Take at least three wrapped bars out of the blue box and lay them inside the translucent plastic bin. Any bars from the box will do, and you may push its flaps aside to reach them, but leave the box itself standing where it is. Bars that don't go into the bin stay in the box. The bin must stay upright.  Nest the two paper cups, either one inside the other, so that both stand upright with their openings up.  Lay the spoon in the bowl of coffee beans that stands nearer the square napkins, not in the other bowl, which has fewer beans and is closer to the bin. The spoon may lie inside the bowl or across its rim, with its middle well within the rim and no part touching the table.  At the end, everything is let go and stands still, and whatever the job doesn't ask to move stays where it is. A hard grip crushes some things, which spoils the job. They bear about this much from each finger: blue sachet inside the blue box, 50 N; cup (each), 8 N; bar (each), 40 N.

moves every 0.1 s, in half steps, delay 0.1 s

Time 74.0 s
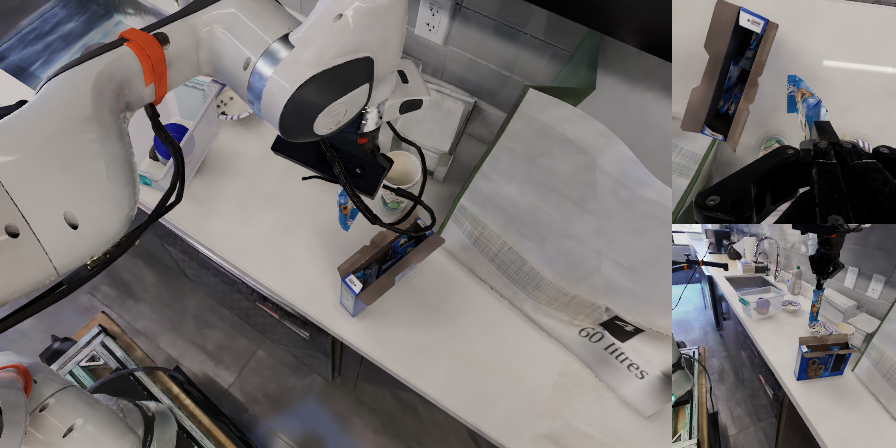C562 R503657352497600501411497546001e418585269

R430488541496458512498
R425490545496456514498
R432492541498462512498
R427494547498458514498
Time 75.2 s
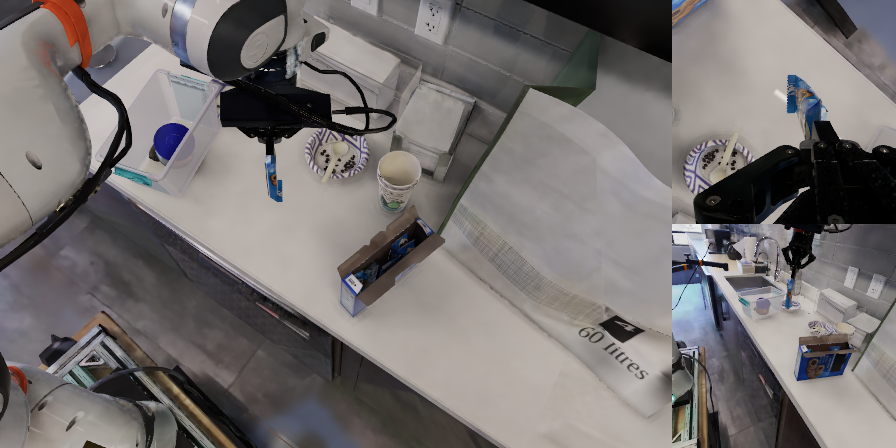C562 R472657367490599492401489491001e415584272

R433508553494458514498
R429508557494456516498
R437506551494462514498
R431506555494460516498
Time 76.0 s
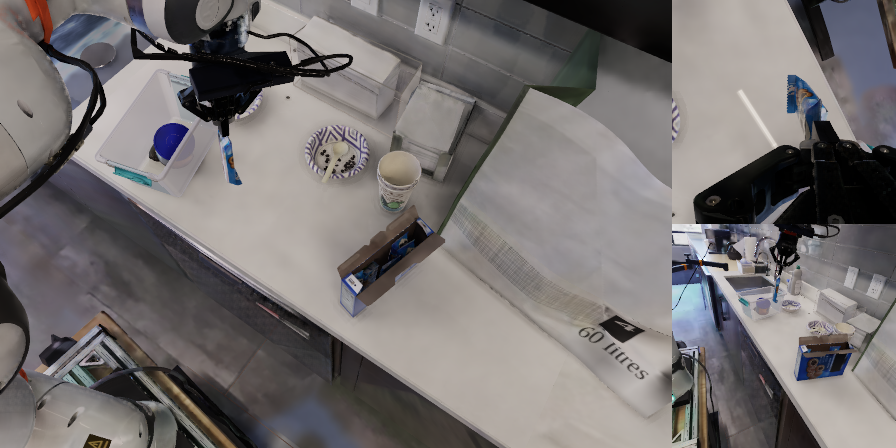C562 R452660378488598484412482456001e415585279

R437506551494462516498
R429506555494458516498
R425506557492456518498
R435506551494462516498
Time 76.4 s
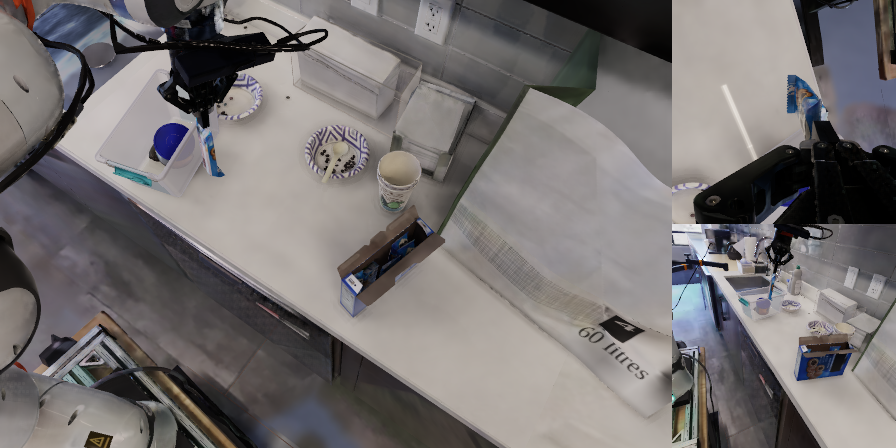C562 R443661383489597480423479440001e414586284

R429506555492458518498
R423506557492456518498
R433504551492460518498
R427504555492458518498
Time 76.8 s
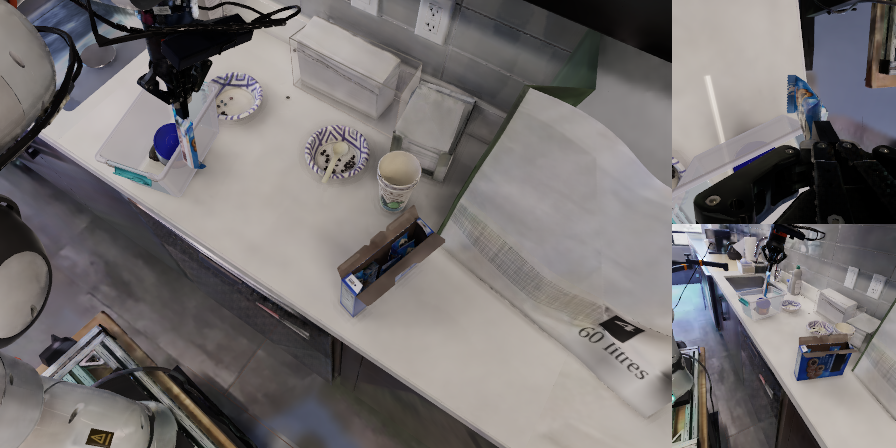C562 R433662389489597476436475427001e414588289

R423504557492456518498
R433504553494462516498
R427504555492462516498
R423504557492460516498
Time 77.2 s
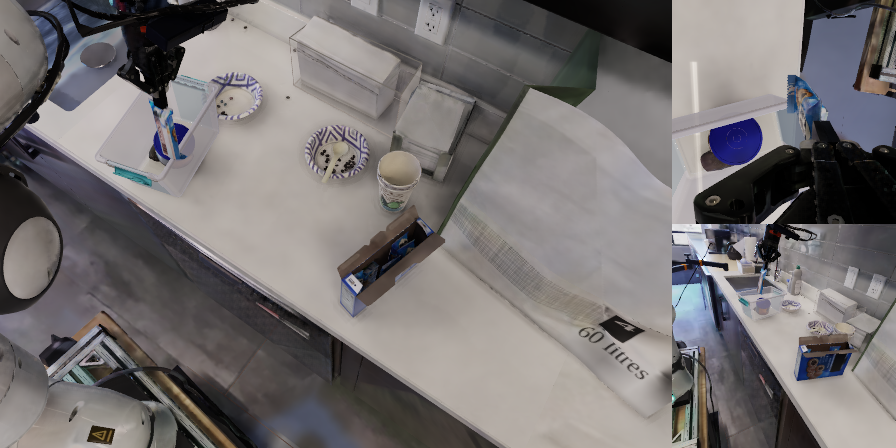C562 R423663395491596473451472417001e413590296

R429504553492462516498
R425506557492472514498
R423508559492480512498
R425508559494486510498
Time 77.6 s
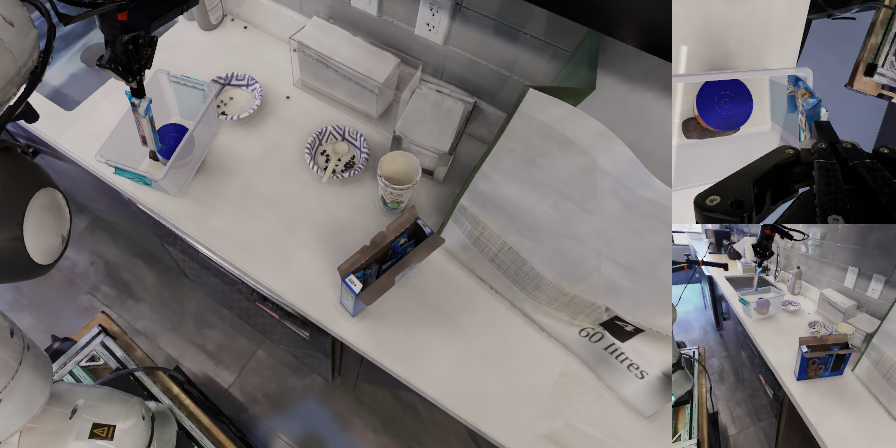C562 R412663400492595470465469412001e411593302

R437508551494490510498
R447512543494496508498
R454514537494498508498
R460516532494500508498
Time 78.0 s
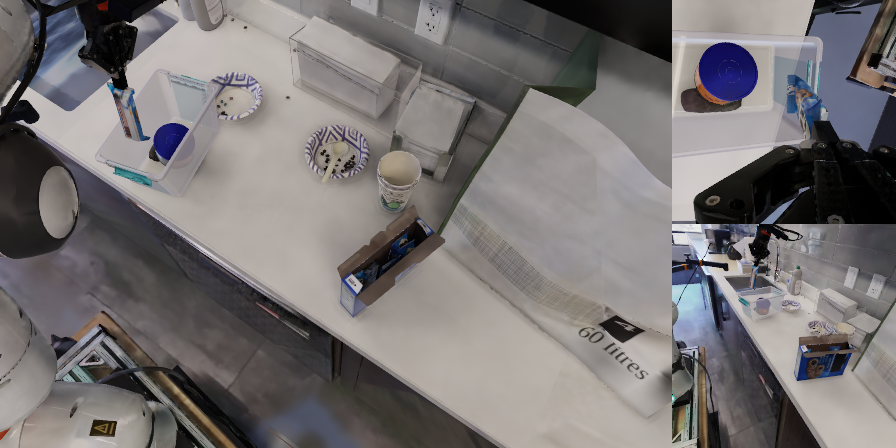C562 R402665407493595470470469410001e410596309

R464516528494500508498
R466514524494500508498
R470512522494500508498
R472512520494500508498
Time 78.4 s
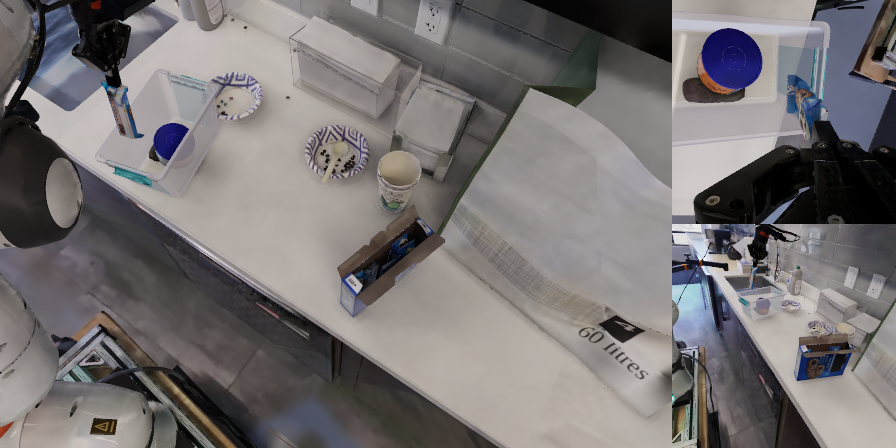C562 R399666409493595470470469410001e409598311

R472510520494500508498
R472512518494500508498
R474510516494500508498
R480508514494500508498
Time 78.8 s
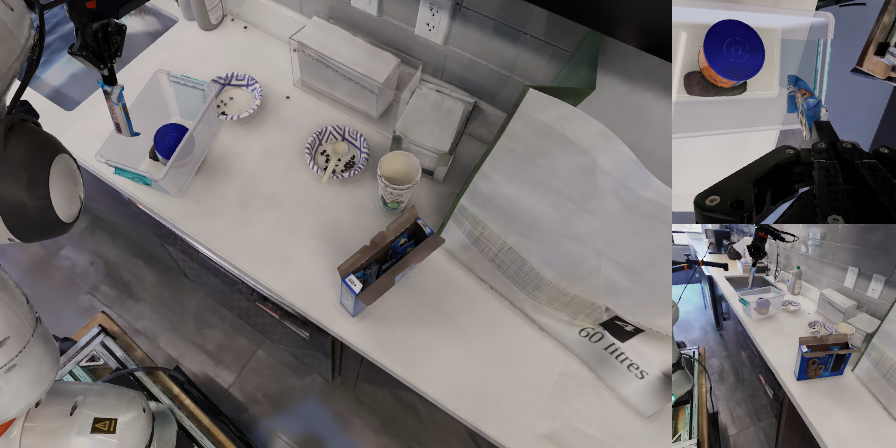C562 R397667410493595470470469410001e408599313

R484506512494500508498
R488506510494500508498
R488506508494502508498
R490506506494502508498
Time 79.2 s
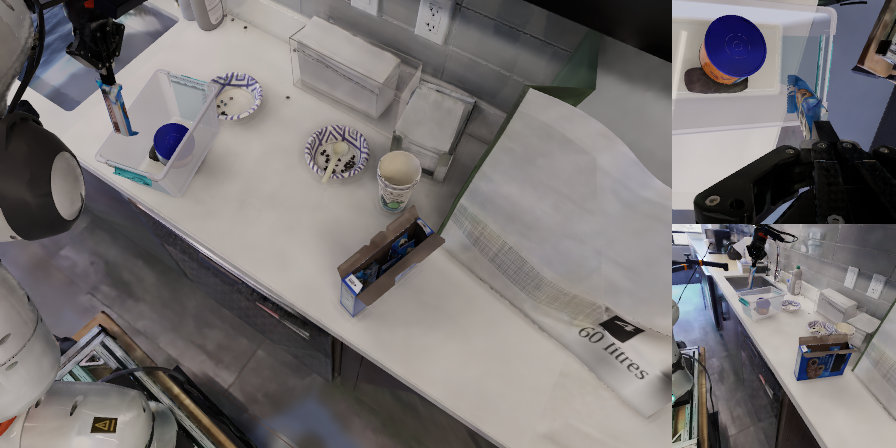C562 R396667411493595470470469410001e408600314

R488504506494500508498
R490504508494500508498
R492502508496500506498
R498500506
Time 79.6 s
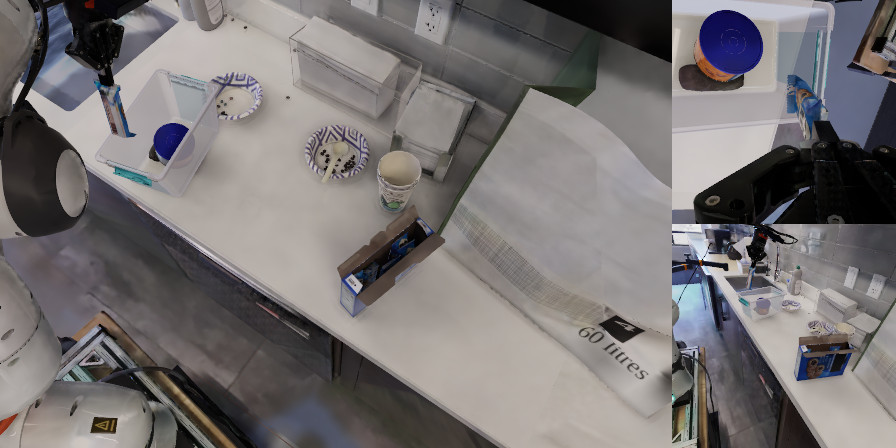C562 R394668411491594468471466411001e408601315

R500498504
R500496500
R500496498
R500496496
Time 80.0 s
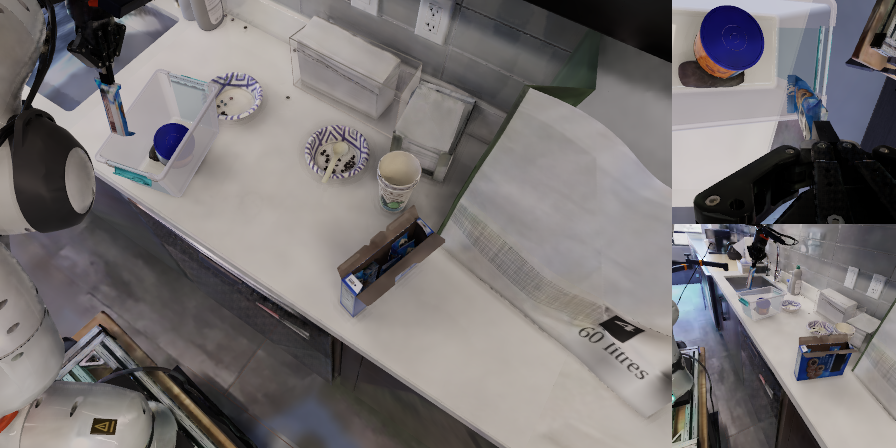C562 R394668413489594467471465411001e409603317

R500498496
R500500496
R502500496
R502500496
R502500496
R502500496
R502500496
R502500496
R502500496
R502500496
R502500496
R502500496
R502530496496500500498
R500560496492500502498
R500564500492500502498
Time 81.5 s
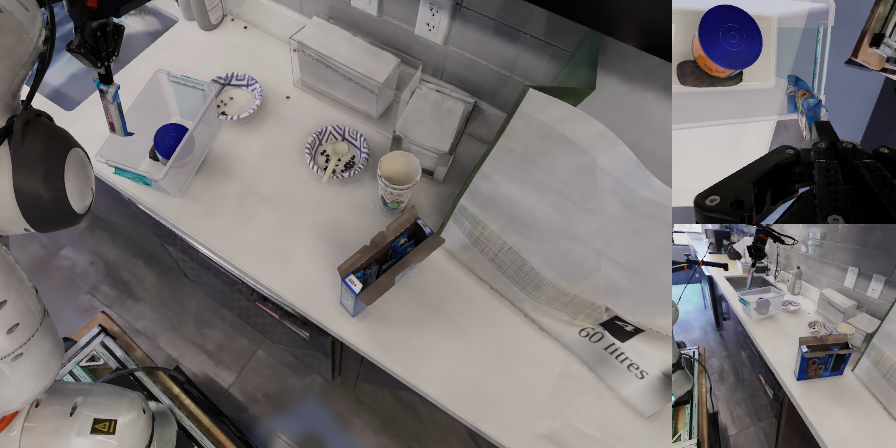C562 R394669412489593466471464411001e409603317

R500582508492500504498
R498594516492500506498
R498580520494500506498
R498586522494500506498
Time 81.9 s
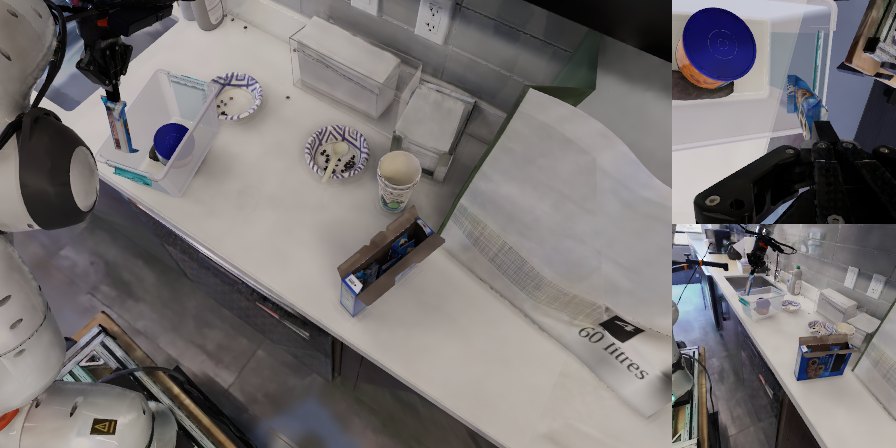C562 R394679410489591460471459413001e409604319

R496588522496500506498
R494590522496500506498
R494586520496500506498
R494572520498500506498
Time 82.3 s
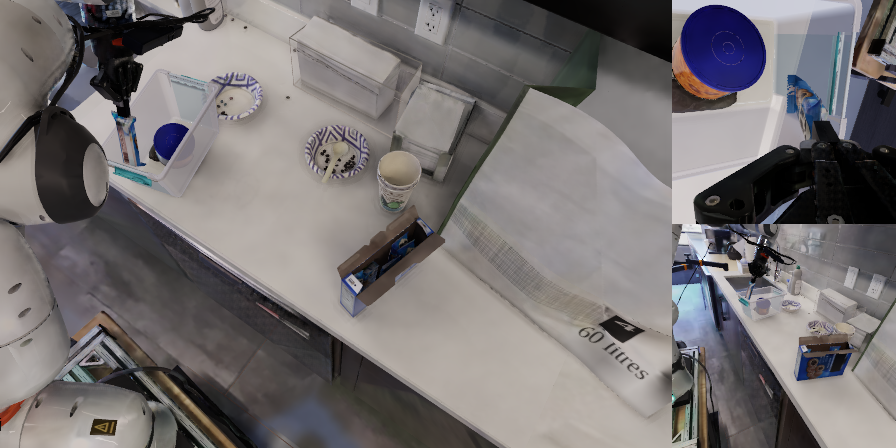C562 R395690410488589457472455415001e409608323

R494562520
R494552520
R494544520502500506498
R494538518
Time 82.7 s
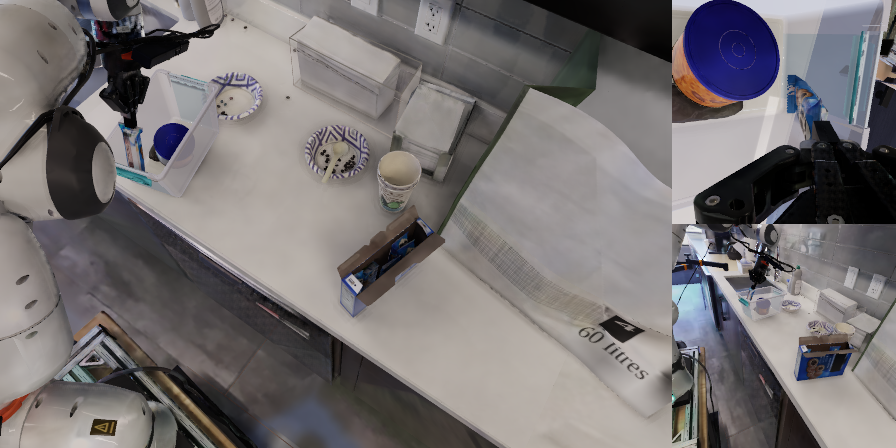C562 R395698410488588455472453416001e410610326

R494536518
R494530518502502504498
R494530518
R494530518
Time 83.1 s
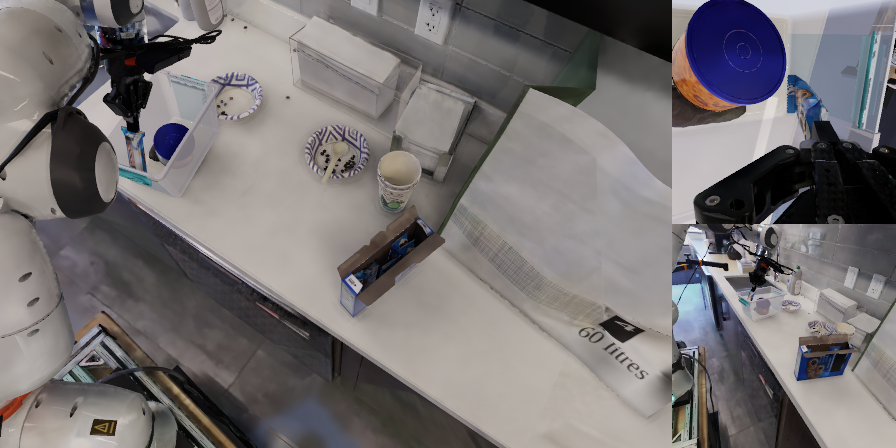C562 R395701410487588454472453416001e410611326

R494534518
R494530518
R494524516502502504514
R494518516502500504513
